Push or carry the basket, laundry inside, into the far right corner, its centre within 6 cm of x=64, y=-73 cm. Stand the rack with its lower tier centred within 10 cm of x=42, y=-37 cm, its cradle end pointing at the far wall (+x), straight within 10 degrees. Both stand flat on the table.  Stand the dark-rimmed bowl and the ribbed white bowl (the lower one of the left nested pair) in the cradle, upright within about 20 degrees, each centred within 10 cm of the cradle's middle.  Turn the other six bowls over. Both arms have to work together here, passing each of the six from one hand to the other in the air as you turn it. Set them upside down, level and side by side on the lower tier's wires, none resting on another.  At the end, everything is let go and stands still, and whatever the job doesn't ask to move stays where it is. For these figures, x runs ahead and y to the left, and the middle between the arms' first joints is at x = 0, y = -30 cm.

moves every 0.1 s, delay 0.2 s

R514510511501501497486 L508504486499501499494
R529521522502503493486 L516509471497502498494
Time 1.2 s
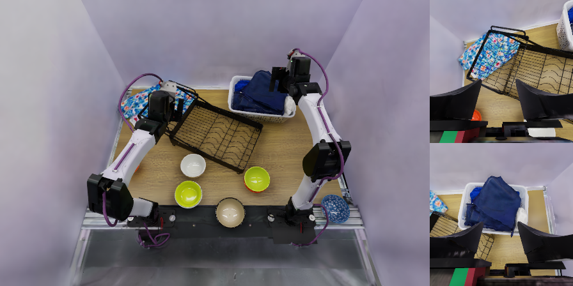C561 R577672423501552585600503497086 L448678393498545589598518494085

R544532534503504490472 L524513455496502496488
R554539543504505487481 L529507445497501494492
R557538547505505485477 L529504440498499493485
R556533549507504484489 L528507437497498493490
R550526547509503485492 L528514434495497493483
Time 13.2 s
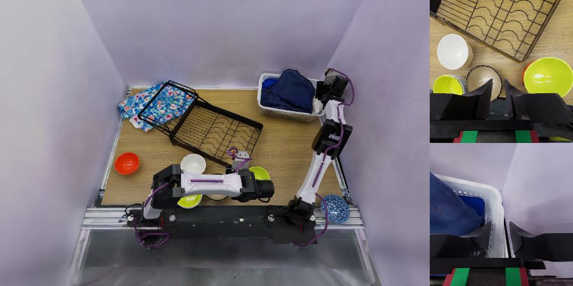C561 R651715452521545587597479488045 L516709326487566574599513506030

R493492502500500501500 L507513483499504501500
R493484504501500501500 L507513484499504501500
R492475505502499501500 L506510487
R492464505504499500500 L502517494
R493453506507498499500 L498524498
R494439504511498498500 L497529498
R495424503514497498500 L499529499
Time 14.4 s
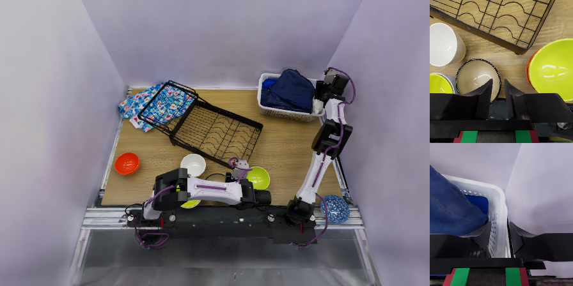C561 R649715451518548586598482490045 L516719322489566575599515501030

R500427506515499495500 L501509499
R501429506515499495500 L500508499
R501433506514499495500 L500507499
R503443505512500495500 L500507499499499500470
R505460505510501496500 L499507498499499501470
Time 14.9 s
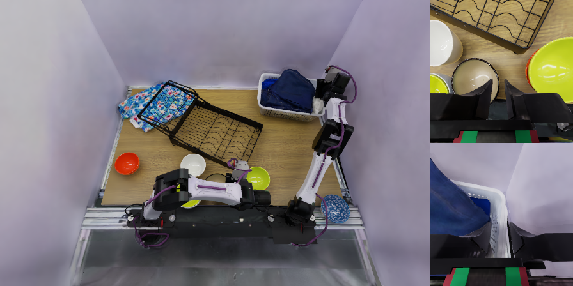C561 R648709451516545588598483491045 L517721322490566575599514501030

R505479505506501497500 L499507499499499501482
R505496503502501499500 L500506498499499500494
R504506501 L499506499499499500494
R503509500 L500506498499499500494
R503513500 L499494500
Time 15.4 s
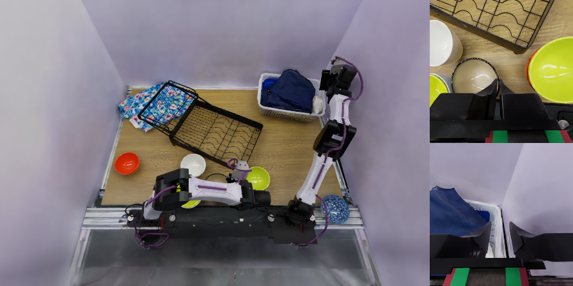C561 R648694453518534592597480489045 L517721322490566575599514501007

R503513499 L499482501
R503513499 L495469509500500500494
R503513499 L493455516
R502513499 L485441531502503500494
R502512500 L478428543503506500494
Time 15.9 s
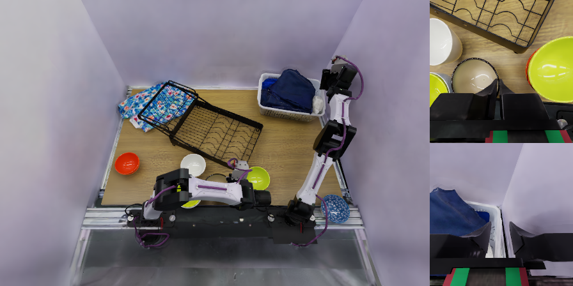C561 R648693453518534592597479489045 L517721322489567574599514502007

R501512500 L472420553504508499494
R501510500 L469419558506511498494
R500506499 L468427562506512499494
L465437564507514502494
L467444566507515502494
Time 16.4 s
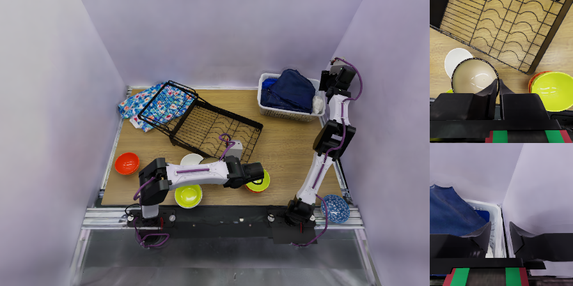C561 R648696453517535592597480489045 L509705339490568573599513501007

L469446567507515501494
L471444568508516499494
R500498499 L473442569509516498494
L474439571511517497494
R500498499 L477434573513517495494
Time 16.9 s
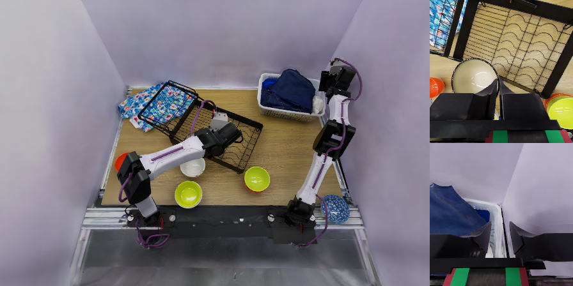C561 R648697453517536592597480489045 L494696364493569572598517493007

R499498500 L479431576515518494494
R500498500 L480434578516518494494
L481443579515518496494
R500498500 L480449579514517497494
R500498500 L481454577515517498494
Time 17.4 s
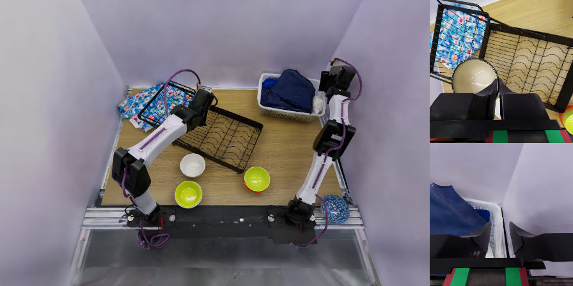C561 R648697453517536592597480489045 L479686389502569573598514483007

R500497500 L480455576516517497494
R500498500 L481462569516516498494
R500498500 L483468565516514498494
R500498500 L487478556514512498494
R500498500 L489487547511511499494
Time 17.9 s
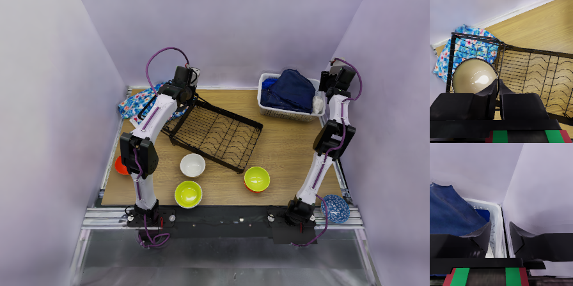C561 R648697453517536592597480489045 L468686415511568572596512473007

R500498500 L496478534512509499494
R500498500 L503465523513508498494
R500498500 L507452516516507498494
R500498500 L506442515518505498494
R500498500 L506442515518505498494
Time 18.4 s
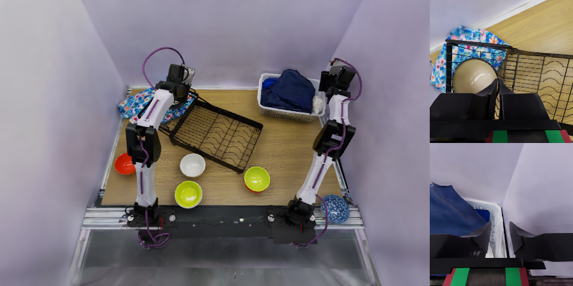C561 R648697453517536592597480489045 L461698426515573567594511468007

L506443515518505498494
R500498500 L504446514517504498494
R500498500 L503455511514502499494
R500498500 L501465506511501499494
L500474502507500499494
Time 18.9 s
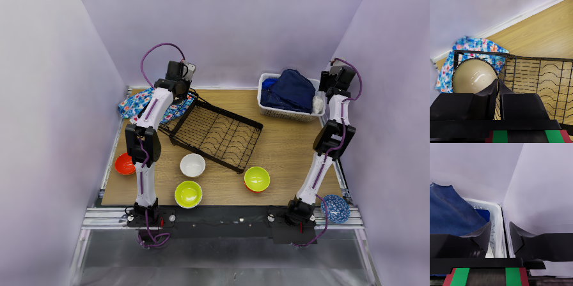C561 R648697453517536592597480489045 L463691429518567572593512465007

L499484501505500499494
L499495500
L500504501
L500510500
L500511499497499501494
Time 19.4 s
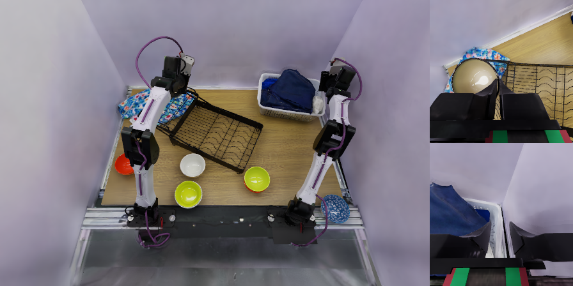C561 R648697453517536592597480489045 L463681430520559578593514465007

L500511499497499501494
L500511499497499501494
L500511499497499500494
L500511499497500500494
L500511499497500500494
L500510499497500500494
L501527503496499501494
L503543506495498502494
L503554509494497502494
L504555512495497502494
L504545513497496502494
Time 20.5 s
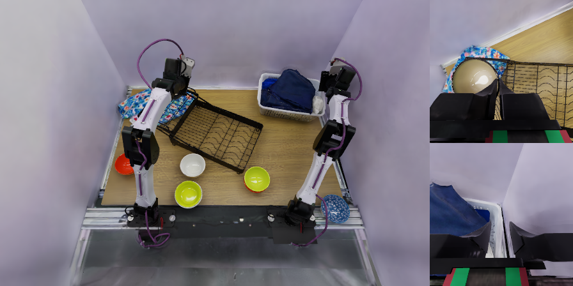C561 R648697453517536592597480489045 L463686429519562576593514465007

L502532512500496501494
L500518511502497501494
L502513508
L502511506
L502511505
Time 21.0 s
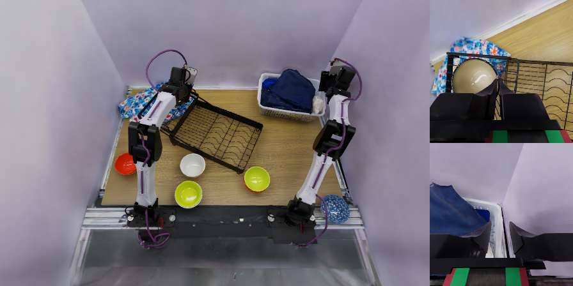C561 R648697453517536592597480489045 L464700432516566574593514467007

L502511504
L502510503
L502510503
L502510503
L502510502499499500514
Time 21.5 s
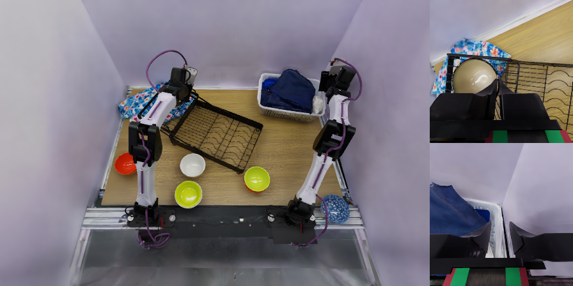C561 R648697453517536592597480489045 L464700432516565575593515467007

L502509502498499500512
L501509500498499500511
L503512496496501499500
L503512495495501499500
L503512495495501499500
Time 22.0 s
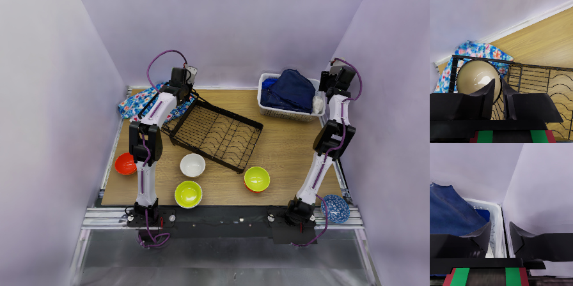C561 R648697453517536592597480489045 L463700434514562577594517470018

L503501495495501499500
L503491495495501499500
L506485489495501499500
L509479481495501499500
L517478466493501499500
L527477453492501498500
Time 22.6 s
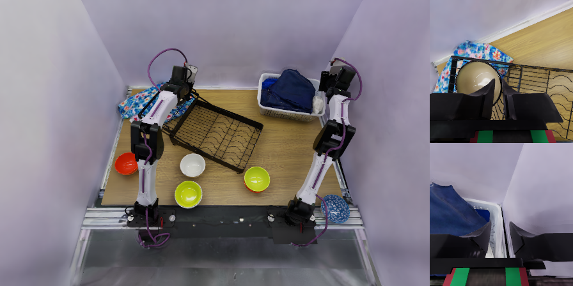C561 R648697453517536592597480489045 L464700435513564576594516470018

L540480434489501497500
L552483416486502495500
L559488404484502494506
L559490402484502493505
L555492400482500494505
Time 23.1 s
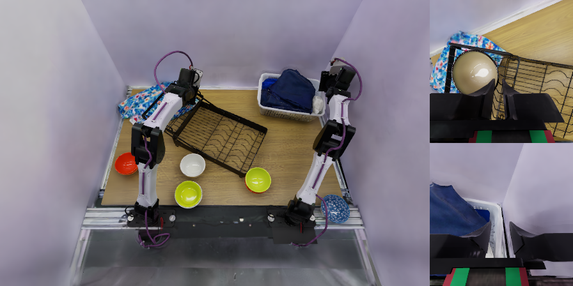C561 R648697453517536592597480489045 L472699424511569572595515472020

L548494400482499494500
L542496402481497495500
L537499401480496496500
L548505389476500495500
L562510376472504492500
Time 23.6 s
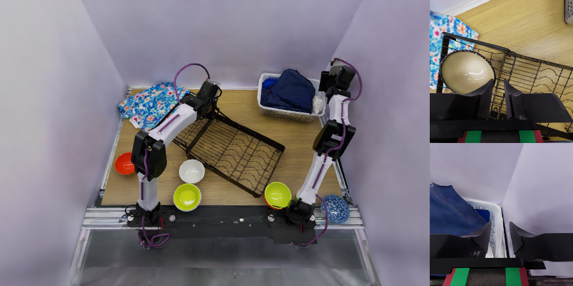C561 R648697453517536592597480489045 L490697402511573567596509474027

L575516358467508489504
L588523342461512486500
L590530337458514486500
L547515383470501494500
L517507430480490498500
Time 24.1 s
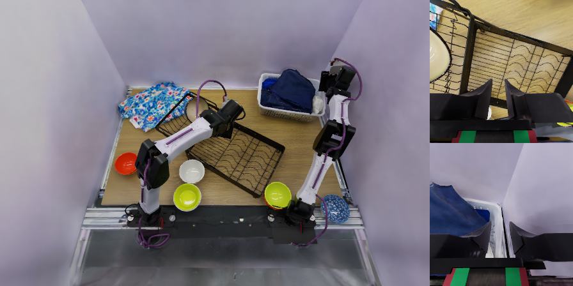C561 R648697453517536592597480489045 L515700367519583553595498469031

L515505445485489500500
L517506453489492499500
L518508457492495499500
L506503476495495499500
L497497492498495500500
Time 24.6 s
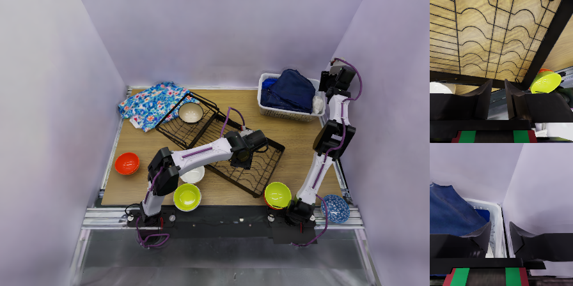C561 R648697453517536592597480489045 L530708337522593531595487472031

L491493502500496500500
L490491505501497500500
L489491505
L489491505
L489491505
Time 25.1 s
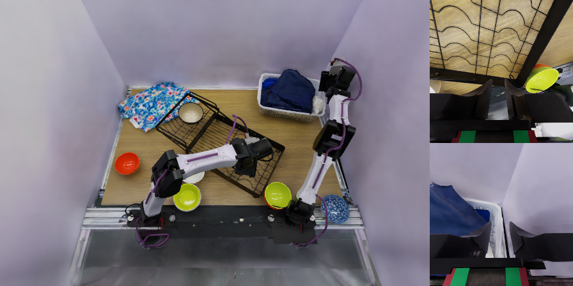C561 R648697453517536592597480489045 L533711331522593528596485475031

L490490504
L492490502
L493490500
L496491500
L498494500
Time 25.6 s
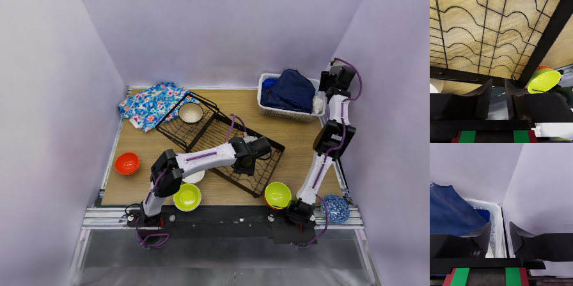C561 R648697453517536592597480489045 L531710333521594528596486476031

L499499501
L500502501
L501502501
L501502501
L501502500
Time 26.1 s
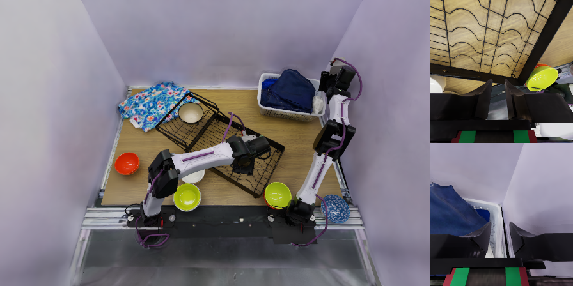C561 R648697453517536592597480489045 L530708333521593529596485477031

L501502500
L501502500
L501502500
L502502500
L501502500
L515500488501500500500
L529498477502500500500
L543497467504499499500
L552498458504499499500
L547503459503497500500
L541505466503495501500
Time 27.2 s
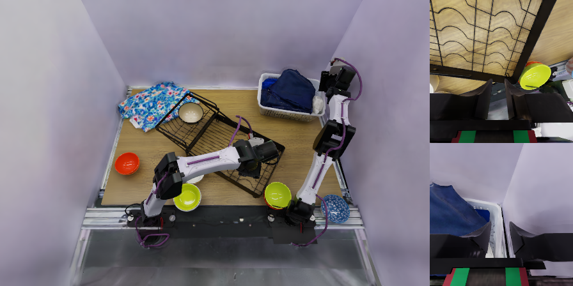C561 R648697453517536592597480489045 L539706327524592532595485473031

L523506481502494501500
L508506493502494502500
L497505501501495503500
L497502503501496502500
L499502503500497501500
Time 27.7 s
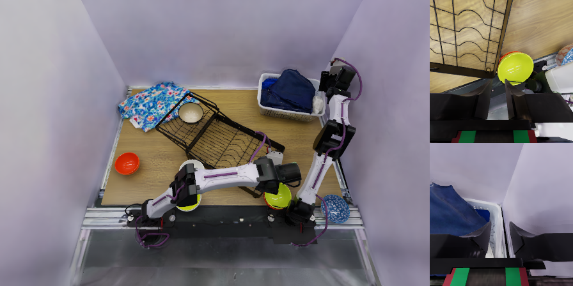C561 R648697453517536592597480489045 L552707314525591535595485472031

L501502502500497500500
L501502502
L501503502
L501503501
hold
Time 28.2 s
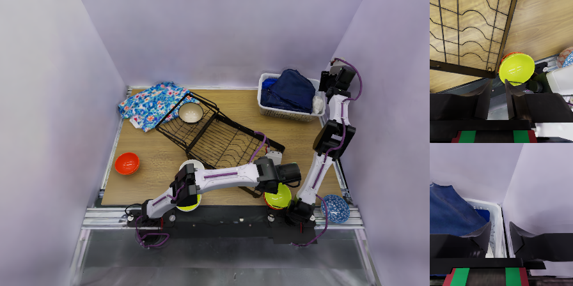C561 R648697453517536592597480489045 L551706315523590536596486474031

hold
hold
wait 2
L501499497502509501500
L503499494504517502500
L505499490506527503500
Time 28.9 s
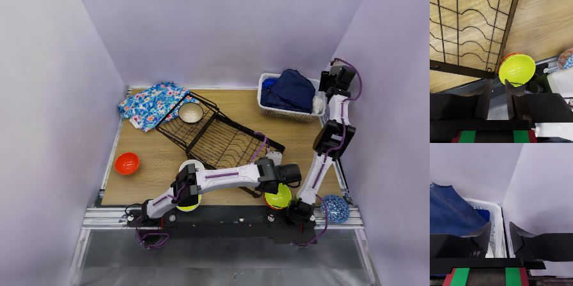C561 R648697453517536592597480489045 L552707315522591536596486475031

L507498487507533504500
L508499484507539504500
L509498478507544505500
L511499475507548505500
L511498473507550505500
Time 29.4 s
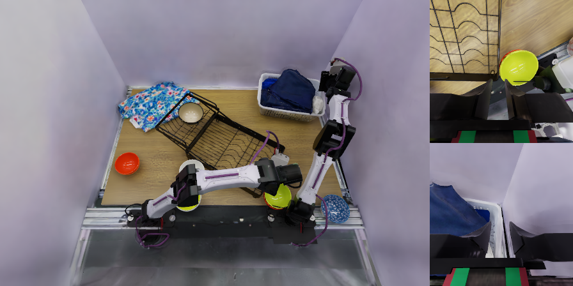C561 R648697453517536592597480489045 L552707315527589536586494449031

L512498474507550504500
L512498474507551505500
L512499474507551505500
L512499473507552505500
L514498473507552504500
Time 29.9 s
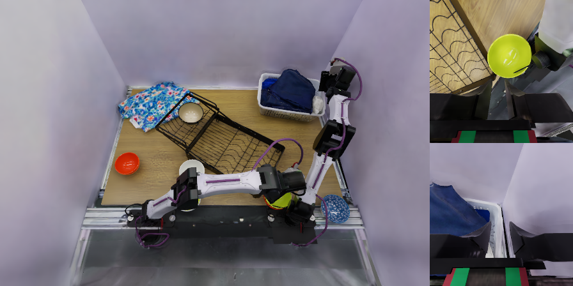C561 R648697453517536592597480489045 L555707309536589527549507413031

L516498472507552503500
L516499473506551503500
L515501473506550504500
L514503474505548504500
L511506475505545505500
